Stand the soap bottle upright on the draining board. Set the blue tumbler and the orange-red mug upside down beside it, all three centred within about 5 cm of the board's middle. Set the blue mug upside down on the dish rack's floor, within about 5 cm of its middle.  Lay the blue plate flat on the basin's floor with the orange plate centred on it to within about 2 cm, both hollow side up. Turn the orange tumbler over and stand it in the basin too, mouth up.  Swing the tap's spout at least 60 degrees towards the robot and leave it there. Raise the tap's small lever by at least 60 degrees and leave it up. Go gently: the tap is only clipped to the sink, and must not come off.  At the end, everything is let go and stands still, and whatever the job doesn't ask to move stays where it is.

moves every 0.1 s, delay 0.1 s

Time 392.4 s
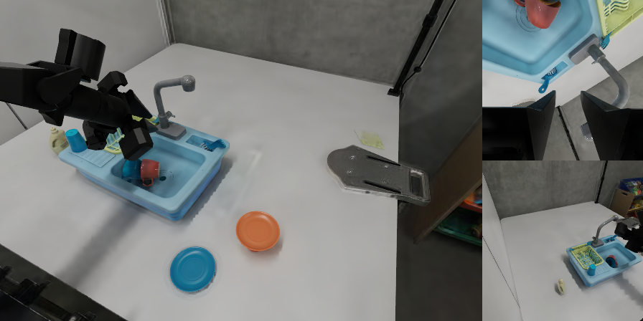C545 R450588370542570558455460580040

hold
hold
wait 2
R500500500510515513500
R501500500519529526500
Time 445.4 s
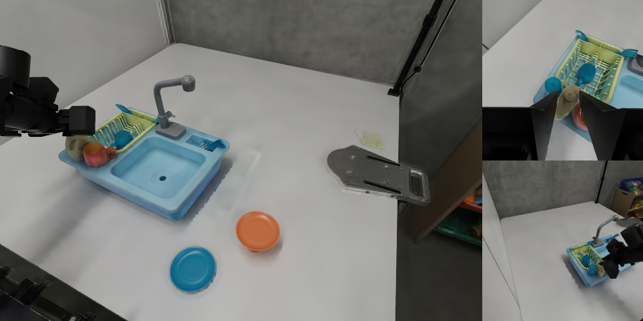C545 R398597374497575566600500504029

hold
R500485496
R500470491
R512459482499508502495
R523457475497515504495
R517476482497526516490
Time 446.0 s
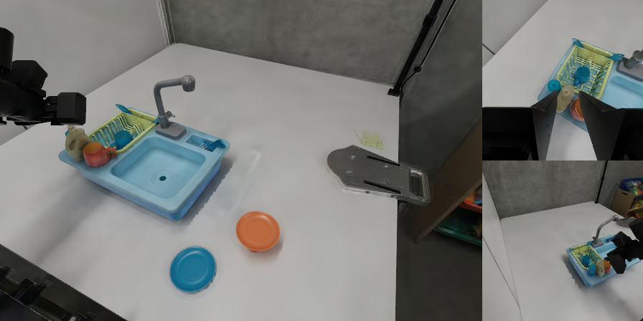C545 R400585369500576566600502498023

R505491494500532526500
R499500500501536531494
R500501500501536532500
R501501500502535531500
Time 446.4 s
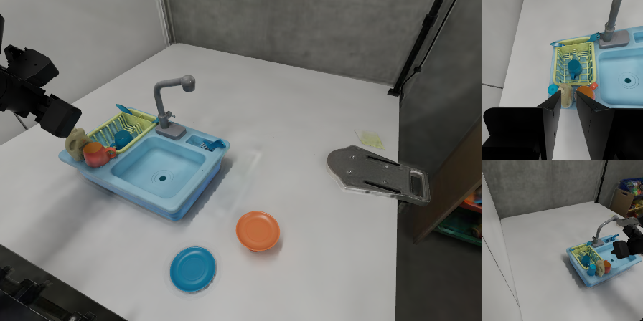C545 R403580366504577564583533455017

R500501500502535532500
R500501499502536532500
R500500500502536532500
R500500500501521519500
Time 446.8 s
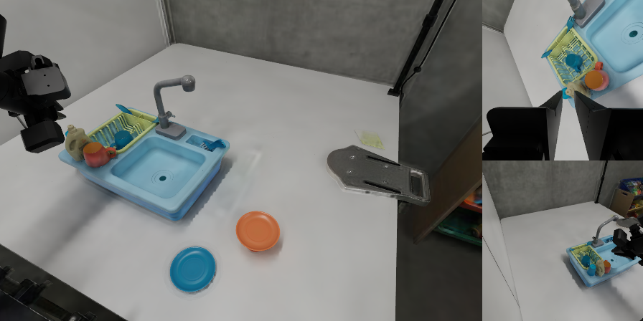C545 R403581366503577564531560426015

R500499500500507506500
hold
hold
hold
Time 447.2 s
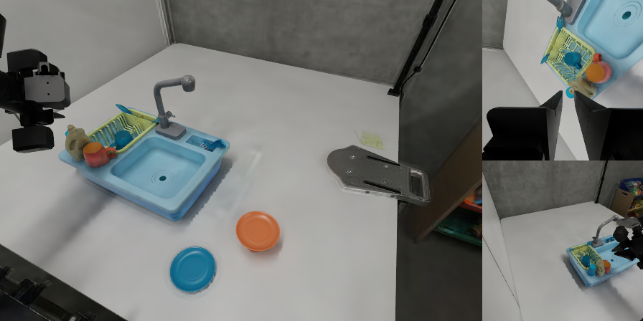C545 R403580366503577564515563424015

hold
R509506497499504501500
R535520488497515504500
R567538472494528507500
R589552454493540509500
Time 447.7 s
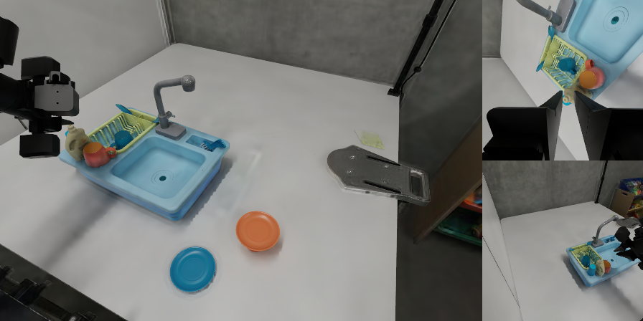C545 R412585363509579561502561421015

R594559437493546509500
R588557424494547509500
R571550421495544508500
R549539431497536507500
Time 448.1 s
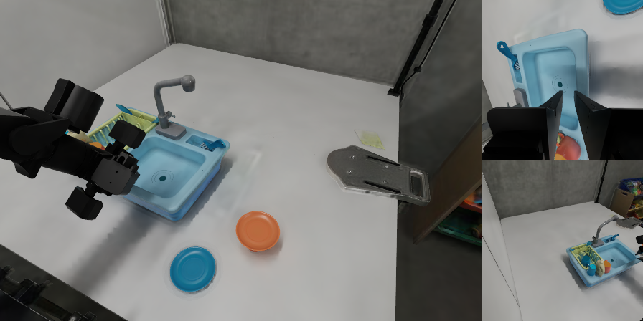C545 R447607337532586540448551432015

R527523455499523504500
R511509481499509501500
R502501497
hold
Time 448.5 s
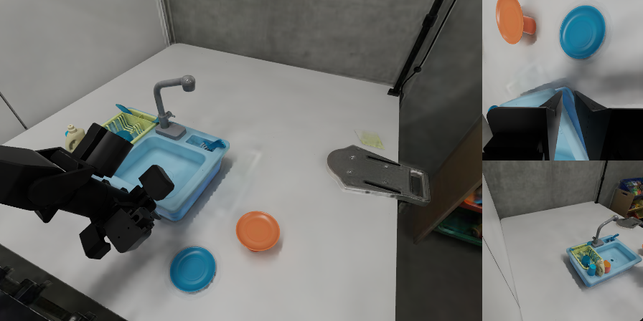C545 R457614322537588529429547448015

hold
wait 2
R503507495500503501500
R509526483499508502500
R515545468499515502500
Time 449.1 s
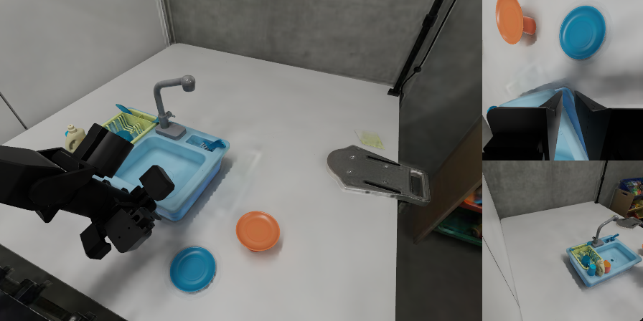C545 R457616320537589528427547449015

R515554457498519502500
R510548457498518502500
R505532469499512502500
R502513486500505501500
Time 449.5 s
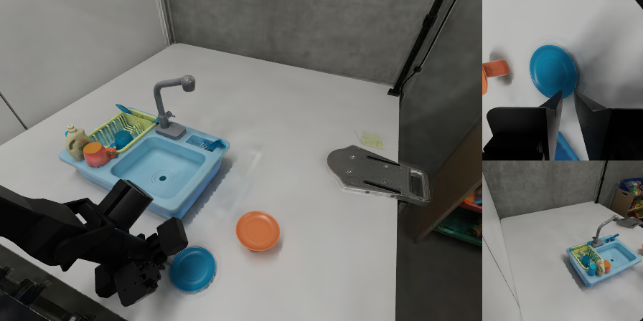C545 R462636303540590515416543468015

R501502498
hold
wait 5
R500504501
R501508502
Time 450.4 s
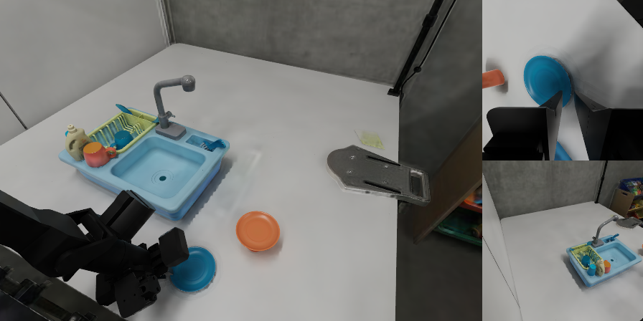C545 R463637303540590515415543469015

R502511502
R504512502
R503508502500500500495
R501504501500500500495
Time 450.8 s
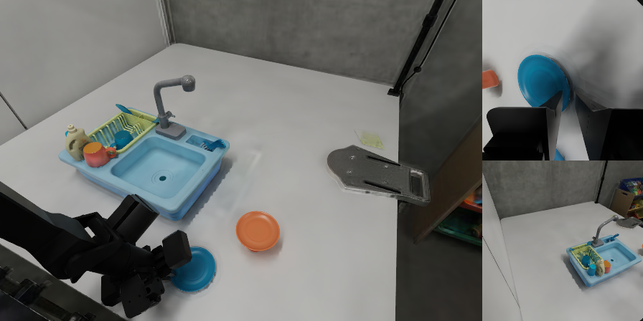C545 R463641304540590515415543469014

R500501500500500500494
R500501500500500500495
R500501500500500500495
R500500500500500500495
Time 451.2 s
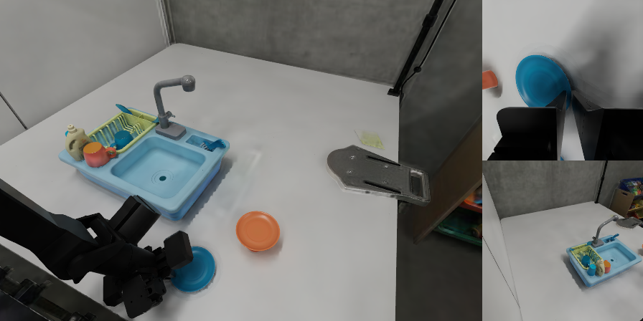C545 R464641304540590516415543469005

R499501500500499500495
hold
R499483499500500500505
R499465499
R497451507500492500500
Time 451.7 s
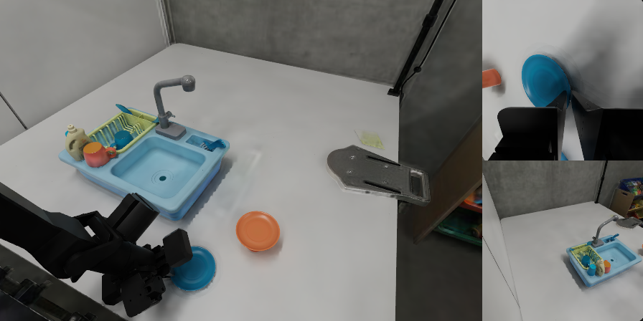C545 R463635304540590515415543468003

R493446515500484499505
R492443520501480498500
R492443520501480498500
R493443519501480499500
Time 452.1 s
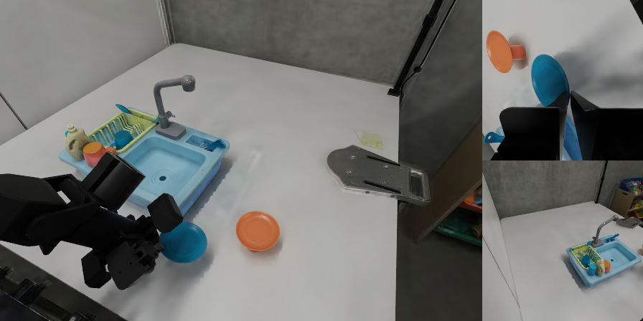C545 R461614310536590525426544450003

R492443520501480499500
R491444520501480499500
R490444519501480498500
R495466511501488499500
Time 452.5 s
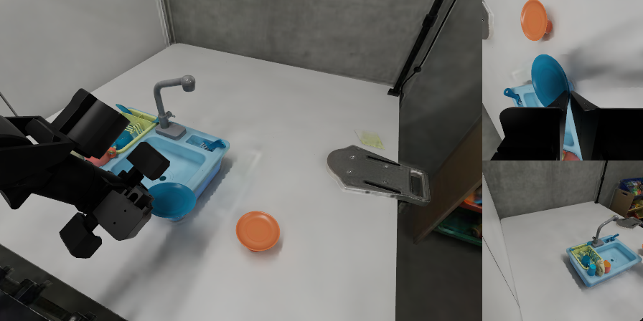C545 R457592318528589535442545432003

R499487504500496500500
hold
hold
hold
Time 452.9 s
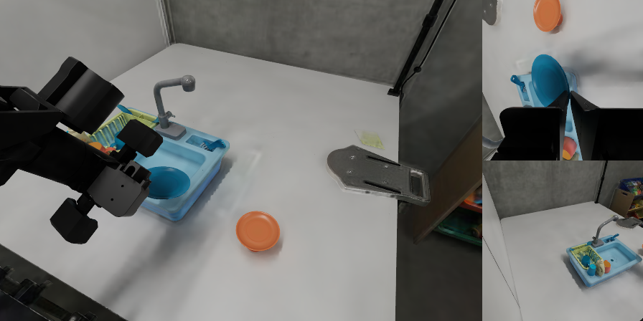C545 R457589319527589536445545429003

hold
R500502505501499499500
R498509520501496499500
R494520538501492499500
R488530554501489499500
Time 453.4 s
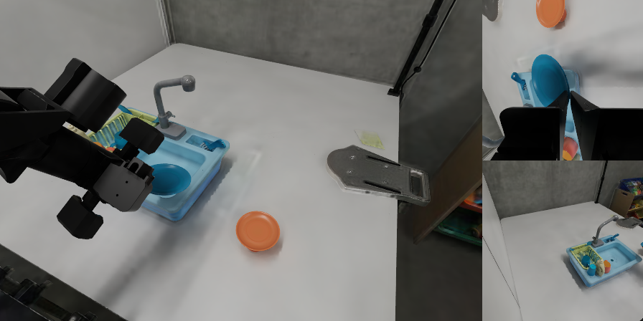C545 R456593327526589538449546427003

R480539563501487499500
R473546565501486500500
R468548561501487499500
R467546551501489499500
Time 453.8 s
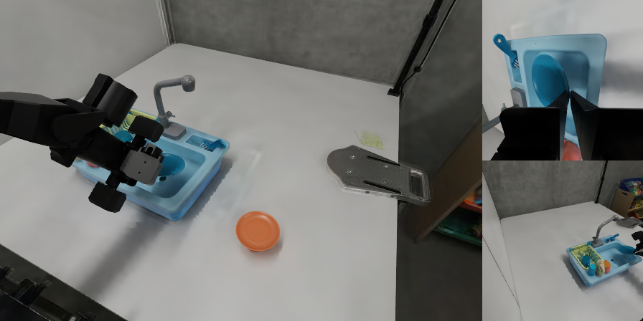C545 R446611351519588543463547420002

R472538538501491499500
R481525522501494500500
R493510509
R498501502
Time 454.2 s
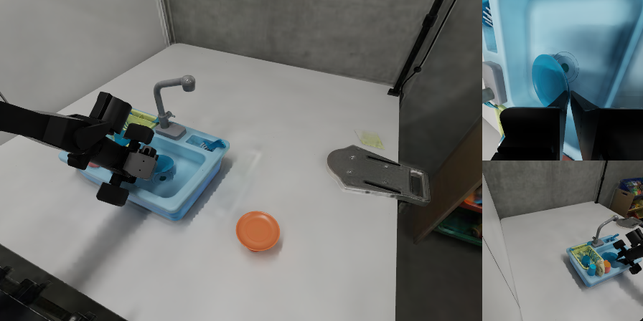C545 R438622361515588546471548417002

hold
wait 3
R500506500500500500509
R500512500
R499511499
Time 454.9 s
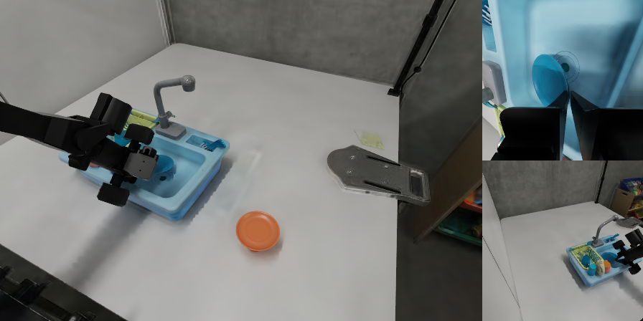C545 R438624361516587546471549417003

R499508498493500502500
R499508498487500504500
R499509498484500505500
R498512495483500506500
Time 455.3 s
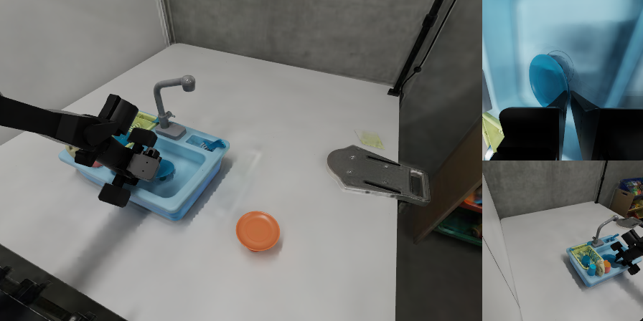C545 R438626361512592536470538413003

R499512496484500506500
R499511496484500505500
R499507497490500503514
R499503498496500501511
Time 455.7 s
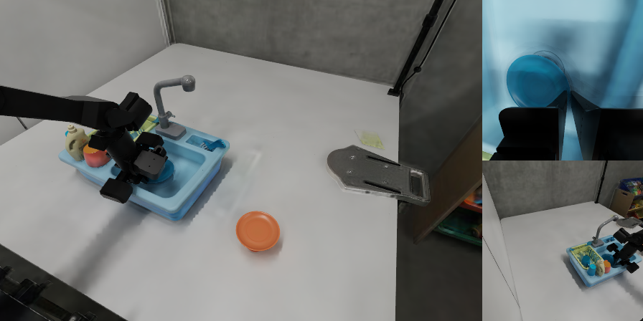C545 R437631359504599514467515407008

R500502499500500500507
R500501501501500500495
R500501500500500500505
hold
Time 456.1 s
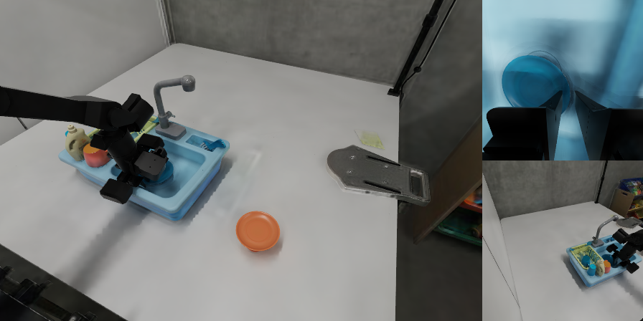C545 R437631359505599515467515407015

hold
hold
R500484499
R499468497
